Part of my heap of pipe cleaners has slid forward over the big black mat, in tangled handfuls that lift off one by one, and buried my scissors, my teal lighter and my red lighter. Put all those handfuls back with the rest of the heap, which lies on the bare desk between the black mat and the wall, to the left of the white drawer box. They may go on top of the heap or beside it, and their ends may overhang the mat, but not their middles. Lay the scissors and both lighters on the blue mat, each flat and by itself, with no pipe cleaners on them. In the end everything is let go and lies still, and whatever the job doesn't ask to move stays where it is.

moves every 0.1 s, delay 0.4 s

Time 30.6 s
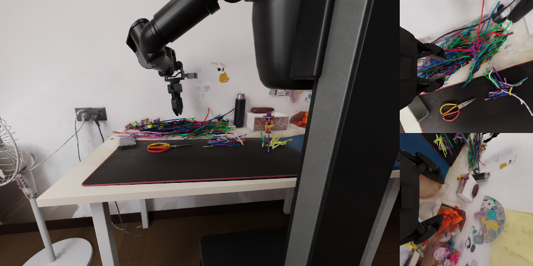C517 R677511471462559572587496549092e657493357 L478542488511599494463499407044e458468409

L561512466507535495510
L546509474505526496500
L531506482503517497500
L515502493502508499500
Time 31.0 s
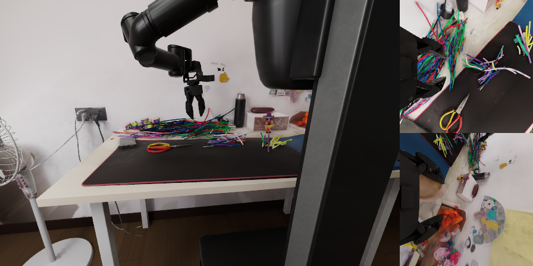C517 R677511471462559572587496549092e657493357 L503545475512599502423511437066e454467401

L506501497
hold
hold
hold
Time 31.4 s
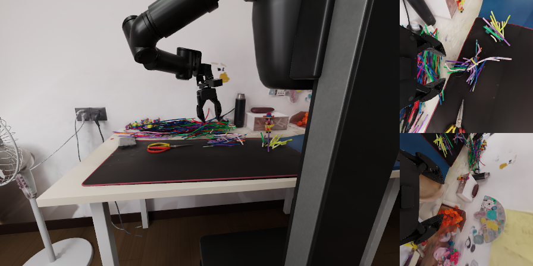C517 R677511471462559572587496549092e657493357 L516548468517598503410517460070e455469400

hold
L501509500
L502517502499500499500
L504528501
L505534503
L505530500
